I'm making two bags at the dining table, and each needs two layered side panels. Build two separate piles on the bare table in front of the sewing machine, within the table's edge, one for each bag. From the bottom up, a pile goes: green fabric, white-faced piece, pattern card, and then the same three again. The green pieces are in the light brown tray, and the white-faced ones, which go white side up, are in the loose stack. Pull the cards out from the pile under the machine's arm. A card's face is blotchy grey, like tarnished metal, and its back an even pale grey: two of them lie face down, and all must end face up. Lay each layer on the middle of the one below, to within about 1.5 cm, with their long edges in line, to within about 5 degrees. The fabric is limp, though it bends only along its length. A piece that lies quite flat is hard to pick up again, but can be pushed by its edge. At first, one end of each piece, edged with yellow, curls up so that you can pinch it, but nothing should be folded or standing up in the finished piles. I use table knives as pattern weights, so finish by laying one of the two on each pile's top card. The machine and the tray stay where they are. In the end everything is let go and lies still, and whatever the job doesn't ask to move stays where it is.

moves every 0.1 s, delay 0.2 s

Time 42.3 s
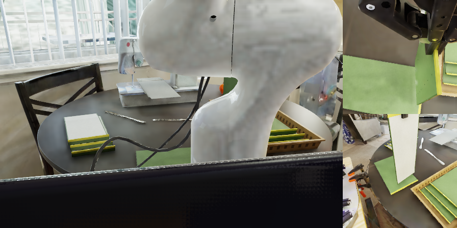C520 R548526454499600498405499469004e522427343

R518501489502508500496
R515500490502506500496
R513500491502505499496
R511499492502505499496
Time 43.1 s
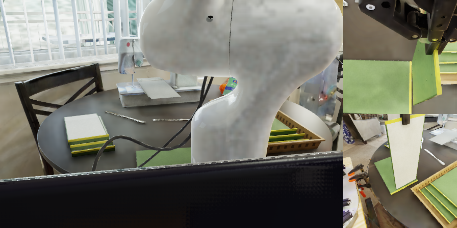C520 R558527451499600498402499482004e522427342

R504499494
R502499495
R501499496
R501499496
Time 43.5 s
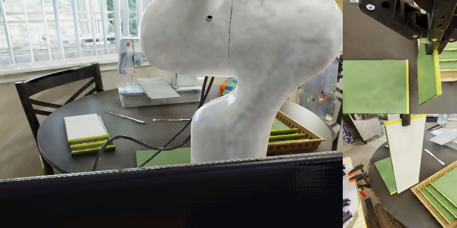C520 R560527450500600498401499485004e522427342

R500499496
R500499497
R499499498
hold
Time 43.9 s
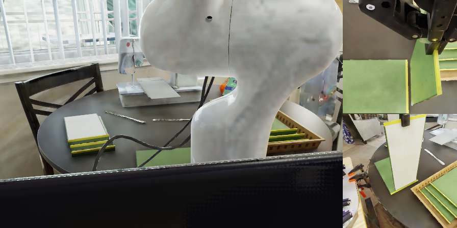C520 R560527449500600499401500486004e522427341

hold
hold
hold
hold
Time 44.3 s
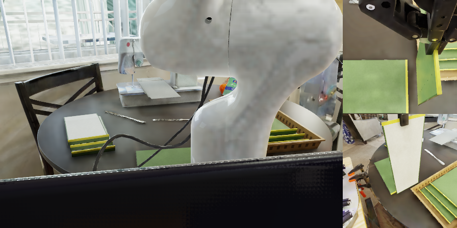C520 R560527449500600500401500486004e521427340

hold
hold
hold
hold
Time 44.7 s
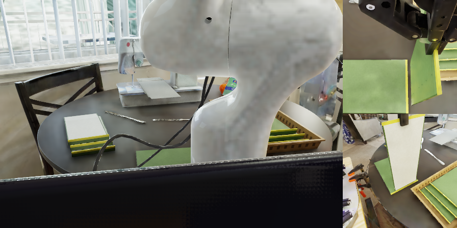C520 R560527449500600500401500485004e521427340

hold
hold
hold
hold
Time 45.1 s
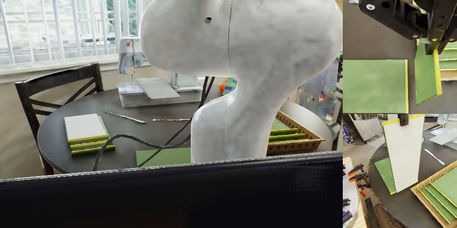C520 R560527449500600500401500485004e521427340

hold
hold
hold
hold
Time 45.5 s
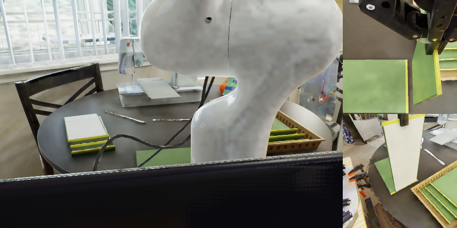C520 R560527449500600499401500485004e521427340

hold
hold
hold
hold
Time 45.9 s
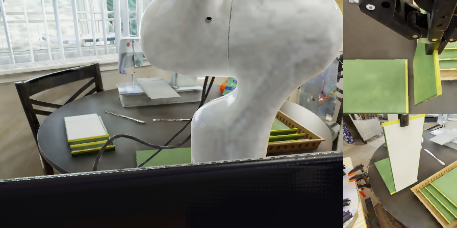C520 R560527449500600499401500485004e521427340

R500506501
R499514501
R498517500
R496518498
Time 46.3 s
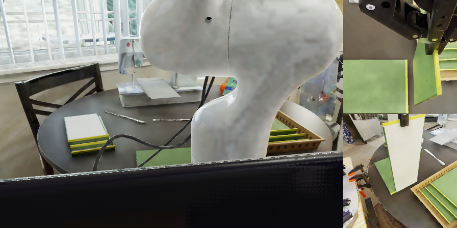C520 R560527449500600500401500485004e521427341

R491517497
R487515496
R483514495
R479513495
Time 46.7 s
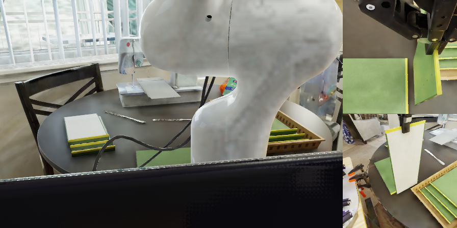C520 R560532450501600499401500485004e522427343

R474513494
R469513493
R462518491
R457525489
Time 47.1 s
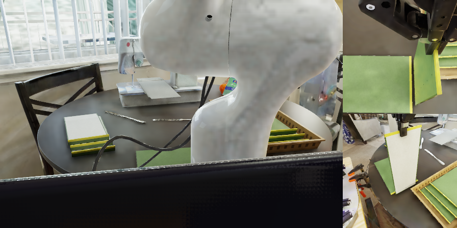C520 R556535449502600498401501484004e521427343

R454529488502501502496
R454530487502501502496
R455530487502501502496
R456530487
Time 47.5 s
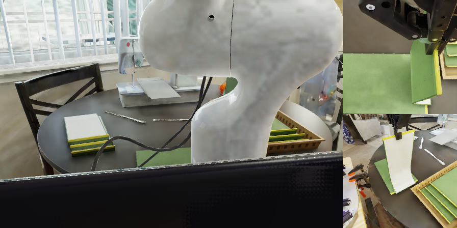C520 R545542449501600498401501484004e520427343

R465524488
R466525489
R465528490
R461532490
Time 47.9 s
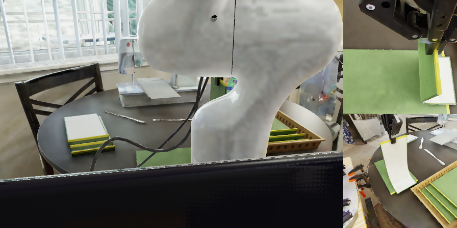C520 R534550446501600499401501483004e520427344

R466528491
R465529490
R465529490
R461532490
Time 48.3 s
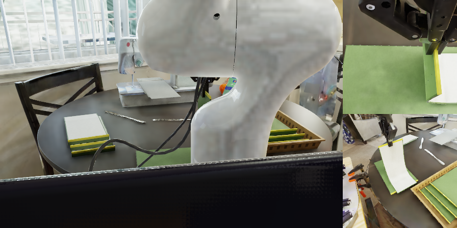C520 R525557445501600500401501483004e520427346

R468527491
R467529491
R466530491
R463534490
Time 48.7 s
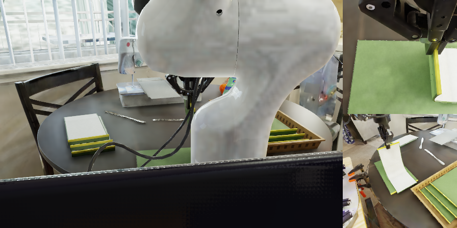C520 R515565444501600500401501483004e519427352

R469528490
R469531490
R470532490
R468535490
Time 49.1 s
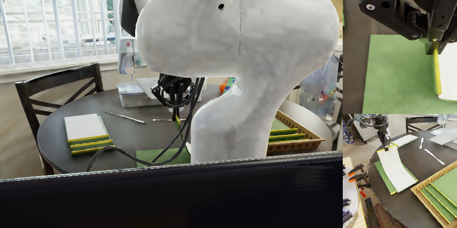C520 R506573442501600500401501483004e518427360

R467539489
R468542490
R471539491
R473540493
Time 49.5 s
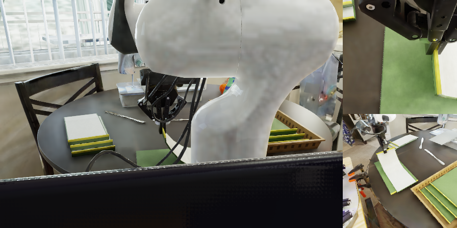C520 R497582441500600501401500484004e517428370

R474539494
R482530496
R487526497
R491523498
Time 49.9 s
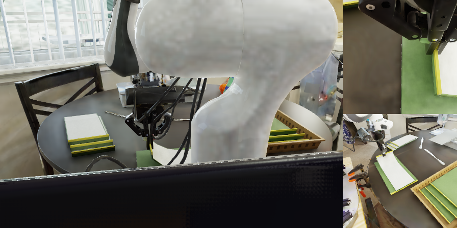C520 R489592439500600501401500483004e516432383

R495516499
R498511499
R501506499
R503503499
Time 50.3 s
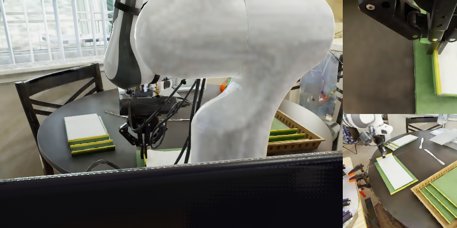C520 R485598438499600500401499484004e515436390

R503501499
R503501499
R503501499500501499523
R502501498500501499523
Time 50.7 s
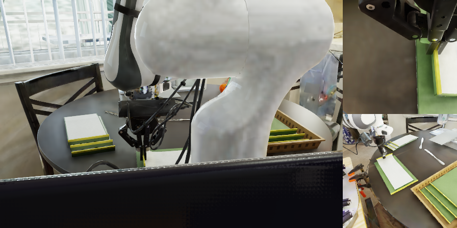C520 R485599438499600500401499484004e514437392

R502500498500500499521
R501500498500500500512
hold
hold
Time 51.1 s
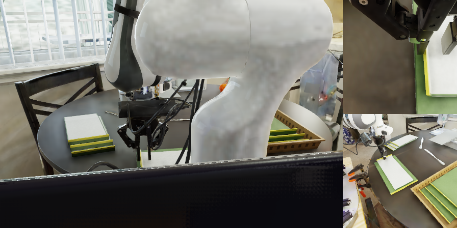C520 R485599438500600500401500485025e514437392

hold
hold
hold
hold
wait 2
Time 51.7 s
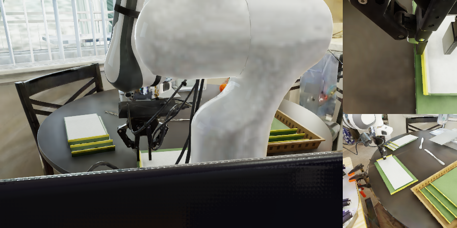C520 R485599438500600500401500485027e513437392

R494501499
R488502498
R486502498
R484504497
R484506498
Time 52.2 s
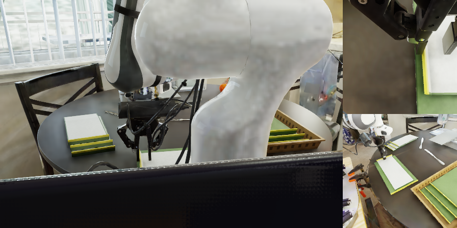C520 R485599438500600500401500485027e513437392

R486507500
R488509502
R490510504
R492509505
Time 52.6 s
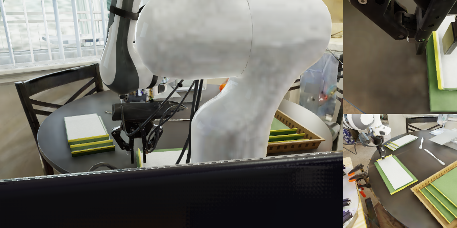C520 R481600436499600500401499485027e512437392

R494510505
R495510505
R496508505
R496506505
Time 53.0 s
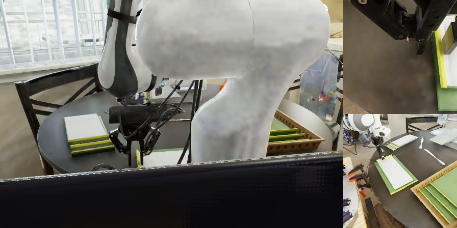C520 R480602436499600500401499485027e510438394

R496504506
R497503506
R497503506
R497503504
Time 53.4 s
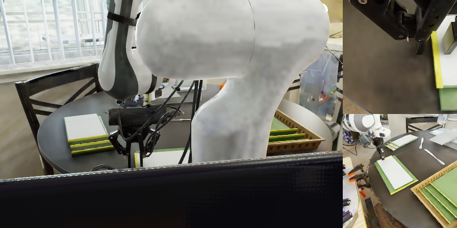C520 R480603436499600499401499485027e510439395

R498503503
R499502501
R500502500
R500502500
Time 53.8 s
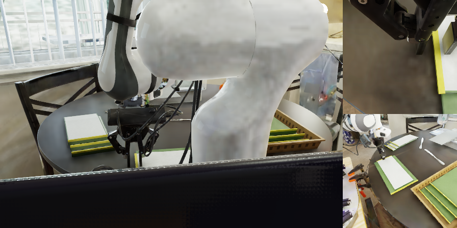C520 R479603437499600500401499485027e509440395

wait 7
R500498500
R500494500
R500484500
R501474500
R503470501504497495509
R507468503509492490509
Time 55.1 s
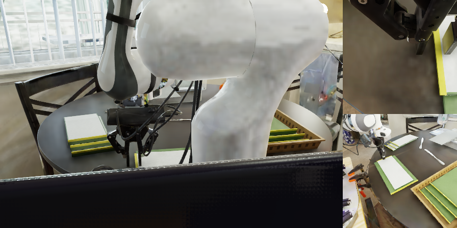C520 R478603437499600500401499485027e509439395

R510469505513489485507
R510470506515488483500
R510470513516488482500
R511470521517487482500
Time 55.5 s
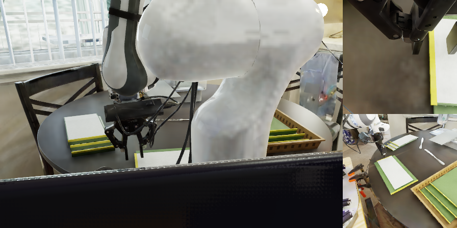C520 R479598439507599508403509477036e508437390

R512471530518487482500
R514472535518487483500
R515473540517486483500
R516474543516486484500
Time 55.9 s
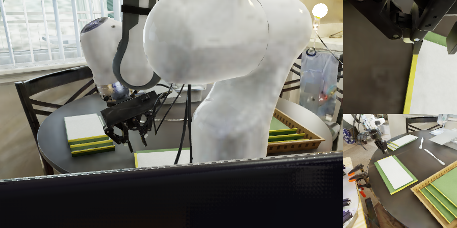C520 R482593445523594526411531466036e505435385

R512479532512490488500
R512482533510490489500
R512484536510490488500
R512487535509490489500
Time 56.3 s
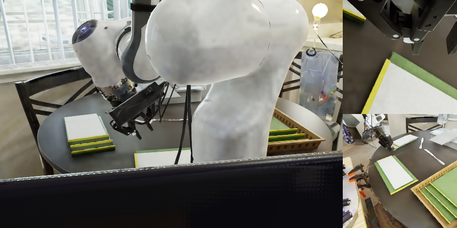C520 R486588457531585543422549460036e504435384

R512488538509490489500
R512490541509489488500
R512490541509490489500
R512491543509489489500
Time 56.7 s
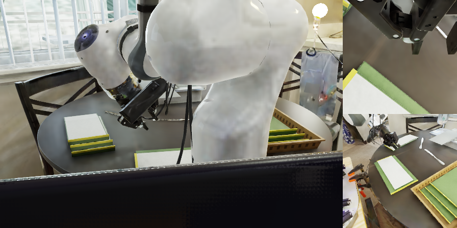C520 R489584468535577554433561457036e503436386

R512491545509489489500
R513492545509489489500
R513493547509489489500
R513494547508489489500
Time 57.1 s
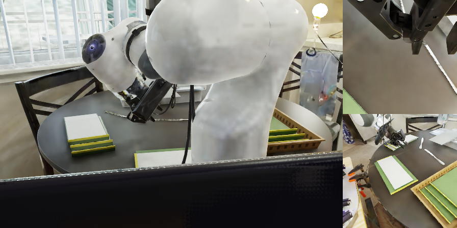C520 R493582481535567565446572455036e500439390

R513495547508489490500
R512496548508488489500
R512496549508487489500
R510497545508488490500
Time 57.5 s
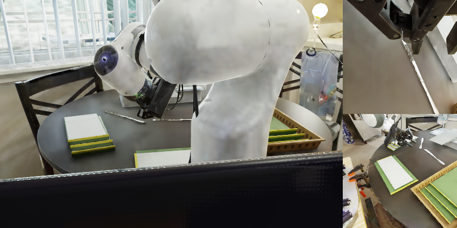C520 R497581495533557575461581456036e498443395

R509499546508488490500
R508500545509487490500
R507500539508489491500
R505501535508489491500
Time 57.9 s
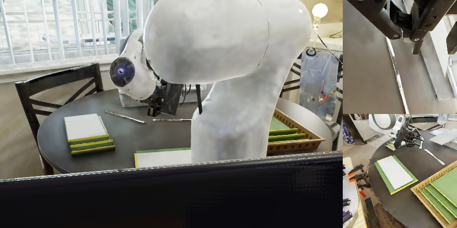C520 R500581509527547584477588458036e496449402

R504501531508490492500
R502500528507490493500
R502500523506492494500
R502499519506493495500
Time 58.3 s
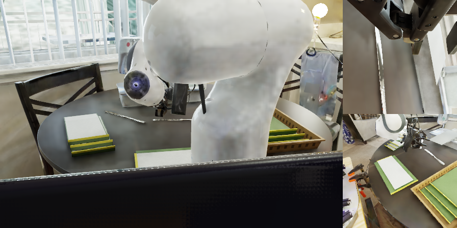C520 R501582519520538590492592463036e495455407

R502498516506495496500
R501498513506495496500
R501498511505496497500
R501498511505496497500
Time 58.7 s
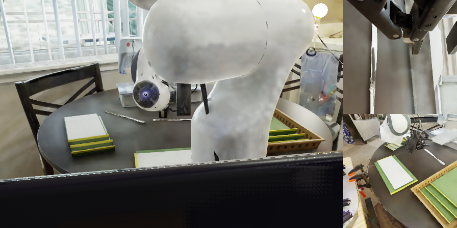C520 R501584524514533593501594467036e493459411

R502497511505496497500
R503496510505497497500
R504495507503498499500
R504494504
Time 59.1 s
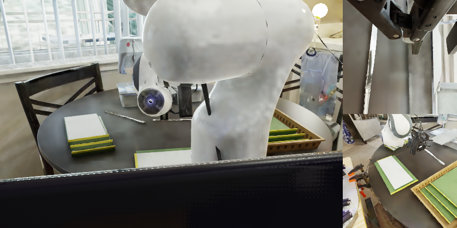C520 R500585527510529595507595471036e492462412

R504492503e501497498
R504491502e501496498
R503491501
R501493500
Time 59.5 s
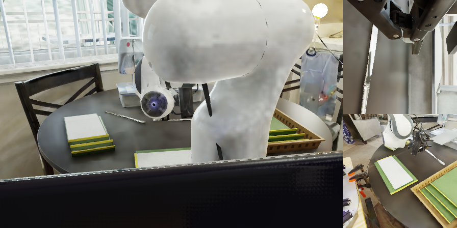C520 R500586528508527596509596472036e492463413

R500494499
R500494498
R500495498
R501495498
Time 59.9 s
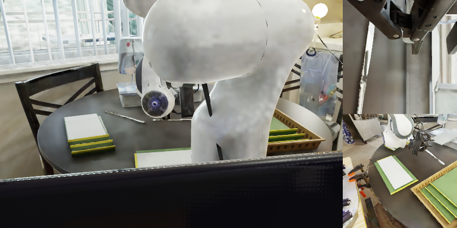C520 R501585529508527596508596473036e492463413

R501497497
R502498497
R502500496
R502500497
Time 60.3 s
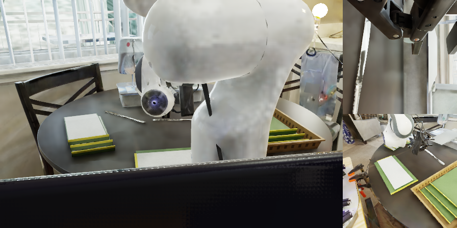C520 R501584529508526596507596473036e492463413

R501500498
hold
hold
hold
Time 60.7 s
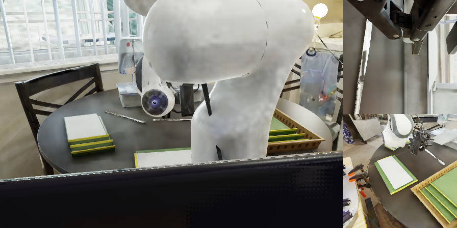C520 R501584529508527596507596473036e492462413

hold
R498503509
R496505518
R493506525
R492509531
R494514529
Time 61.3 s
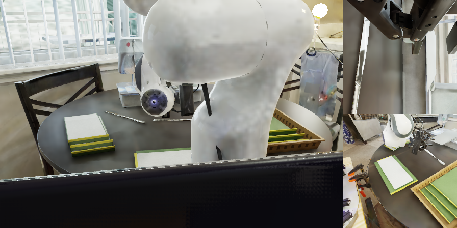C520 R501583530509526596507596474036e492463413

R496517526
R499517521497501498500e494522511
R499516517497501498500e493520509
R499515513497500498464
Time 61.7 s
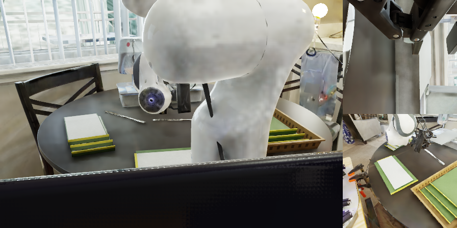C520 R498582535508524597506597476036e492465414

R498514510497500498464
R498514508497500498467
R498513507497500498477
R498512507498499498487
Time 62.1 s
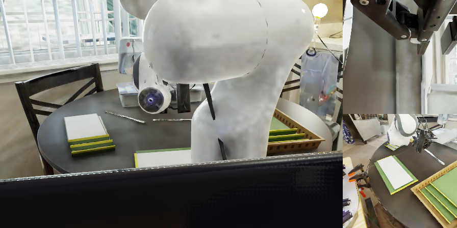C520 R499583537509524597506597475018e491467415

R498510506
R499509504
R499508502
R499505500
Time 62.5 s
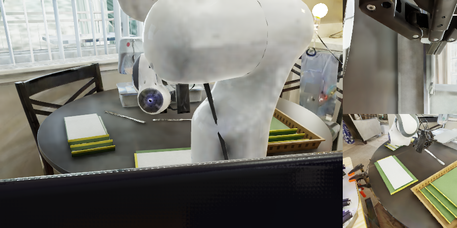C520 R498584539509525596507597475003e490469416

R500503499
R500501498
R500500498
R500482499502500501497
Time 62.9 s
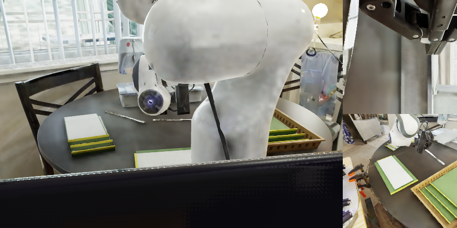C520 R498586540509525596508596474003e490470416

R500463500505500502497
R500444498508500503497
R501427495511500504497
R505436477510500503497
R510450460508500503498
R513465447506500502498
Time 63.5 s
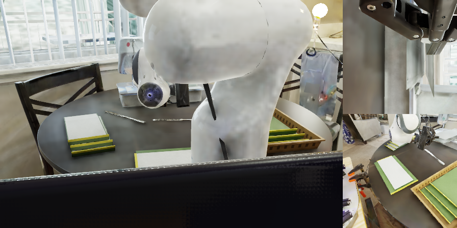C520 R498576541509521597507597478002e490466414

R514475441506499502498
R514478440505499502498
R514478440505498503498
R510477454505498504498
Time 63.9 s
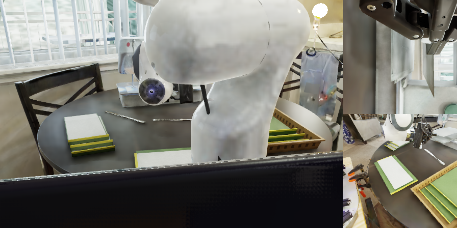C520 R501571530511519598507598480002e492457408

R509476454505498504498
R509476453506498505498e510473473
R510477448506498505498e510472471
R507479457506498505498
